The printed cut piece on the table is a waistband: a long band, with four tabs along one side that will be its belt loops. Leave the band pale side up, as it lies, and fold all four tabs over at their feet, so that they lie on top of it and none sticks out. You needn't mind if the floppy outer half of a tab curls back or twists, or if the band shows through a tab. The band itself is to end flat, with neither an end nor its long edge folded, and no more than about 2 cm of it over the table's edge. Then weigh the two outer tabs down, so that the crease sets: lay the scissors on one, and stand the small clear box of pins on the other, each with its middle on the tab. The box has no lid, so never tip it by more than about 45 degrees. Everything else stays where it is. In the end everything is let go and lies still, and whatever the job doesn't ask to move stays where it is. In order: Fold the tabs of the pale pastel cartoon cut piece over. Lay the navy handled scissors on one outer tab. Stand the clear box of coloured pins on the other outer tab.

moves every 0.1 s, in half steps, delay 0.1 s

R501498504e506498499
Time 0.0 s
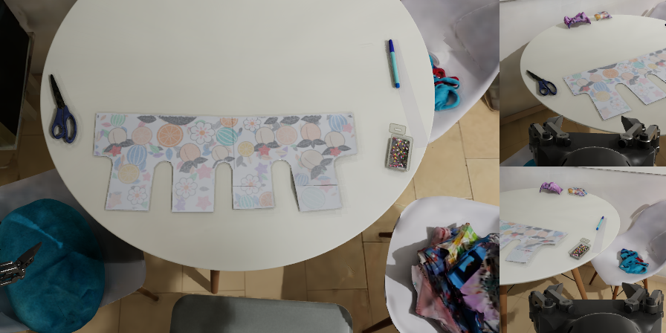C569 R619717292474557578594497534090e580699168 L395717303534559573590501457090e415694177

R500490514501496496500e520490497
R498480529505490491500e542480495
R494472543506484487500e563468492
R487470554508480485500e584456493
R476466564508476483500e598442497
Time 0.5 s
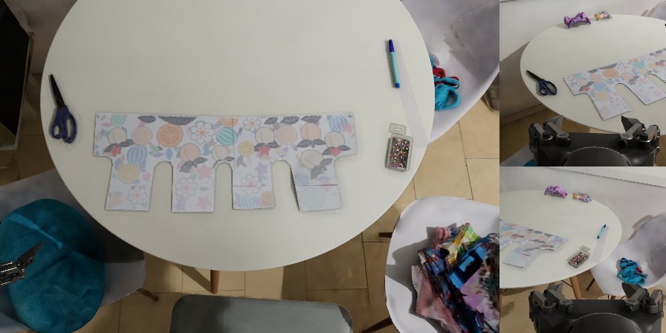C569 R618712299472555579591489540090e589694168 L395717303534559573590501457090e415694177

R461468570506474485500e609430504
R445470574506472487500e617416515
R429478574507470491500e620404527
R414490570503470496500e620394541
R405508561498474498500e614388558
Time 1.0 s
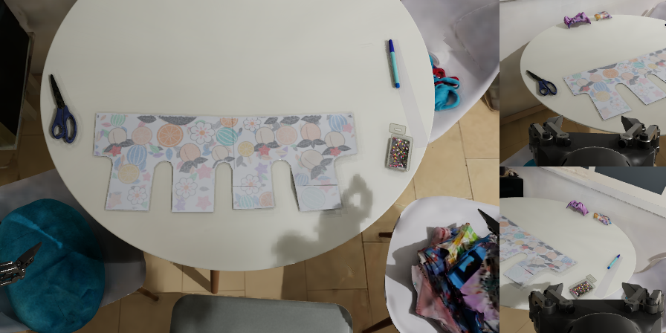C569 R606702318460550577579476557090e615675172 L395717303534559573590501457090e415694177

R398522552494476501500e606384573
R395538542490478503500e594382591
R399554531487484506500e580384605
R406568518483488506500e563390615
R416582507480492505500e548400621
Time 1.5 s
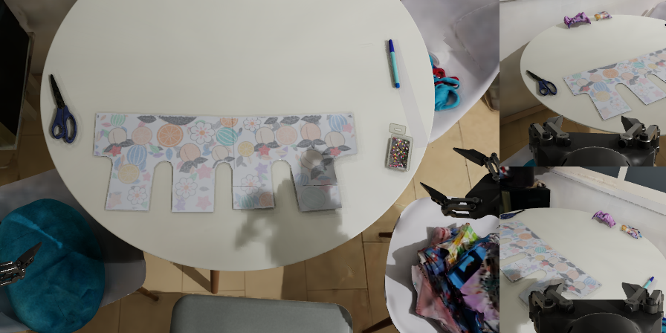C569 R581707331446549568571483568090e638648192 L395717303534559573590501457090e415694177

R431590499478496501500e532412625
R444596489476500499500e518424623
R458592485477502497500e507436618
R467592478479504495500e498450609
R483580480483504494500e492460594
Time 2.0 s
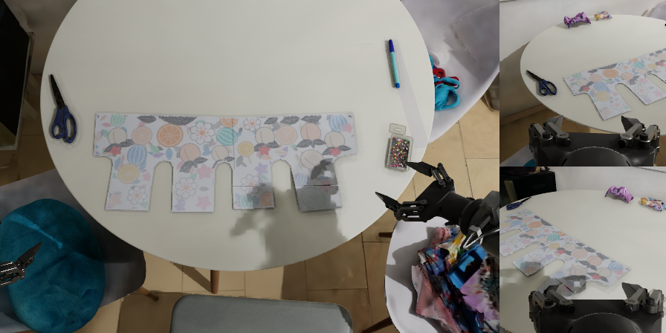C569 R568728332446559560573497568090e645629220 L395717303534559573590501457090e415694177

R488562483487504494500e488470578
R496552482489504493500e489480558
R494530487494500497500e492488535
R497514492e496496515
R502506498
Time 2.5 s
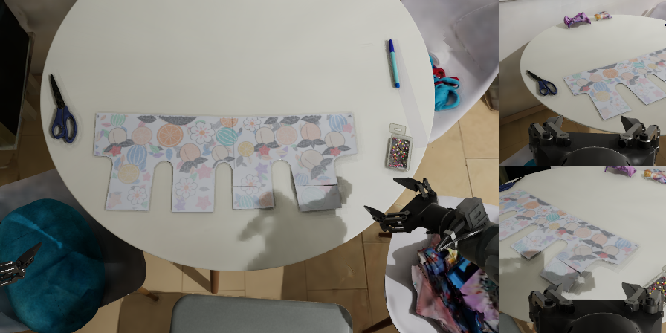C569 R565739329450566557575500566090e643623235 L395717303534559573590501457090e415694177

R502504500
hold
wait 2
L503500510500502500500e490496501
L514500532502508502500e465486509
L530504559504514501500e434470517
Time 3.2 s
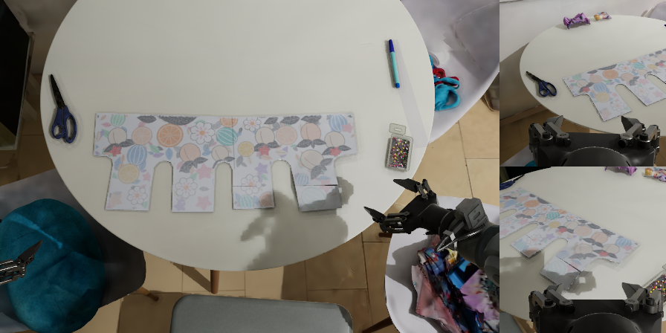C569 R566740328451566556575500566090e643623235 L395717305535559573590502456090e412693178

L546514577502520502500e409452528
L557530579498520502500e392438540
L560548573494518501500e390424551
L556570555488516502500e393414562
L539586537484510504500e404408569
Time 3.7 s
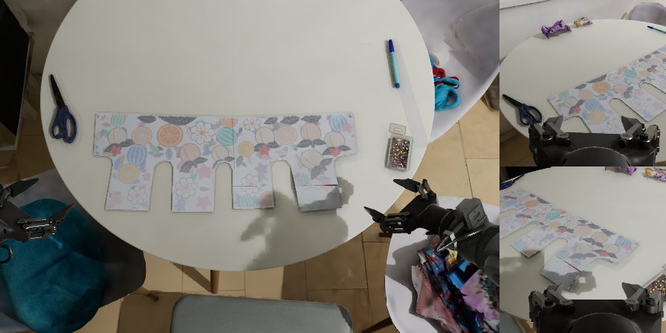C569 R566740328451566556575500566090e643623235 L408722325545559568582503443090e389678188

L520594518481504507500e420410569
L504590501481500509500e440422562
L493572495485498510500e458438550
L491548491489498507500e476462531
L495522493494500503500e492486513
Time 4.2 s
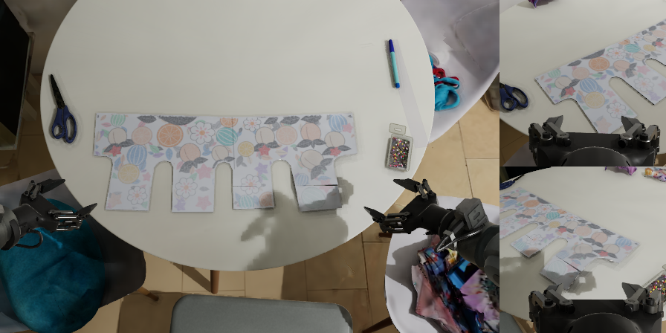C569 R566740328451566556575500566090e643623235 L411741330542569559581500442090e372660203

L498506496
hold
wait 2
R490502501498504498492 L502504500498498500493
R478504501496506499492 L502504502498494500493
R461502497496504501494 L504504501498494500495
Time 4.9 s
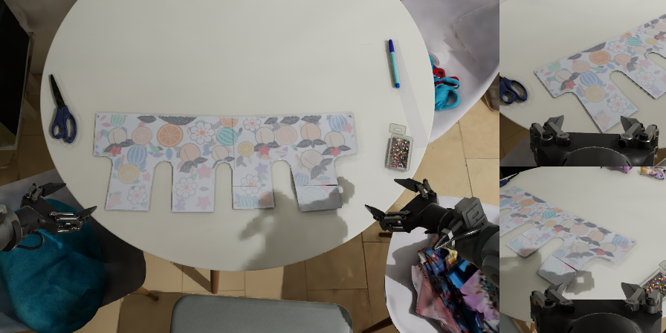C569 R566741329453567557577500564086e642623237 L410743329540571558582500443086e371658205

R461504497496504499500 L506504501496494501500
R461506495496504499500 L504504501496494501500
R461504495496504501500 L506502503498494500500e493488509
R461506495496504501500 L504504501498494500500e491484509
R467504496496504499500 L506506497496496502500
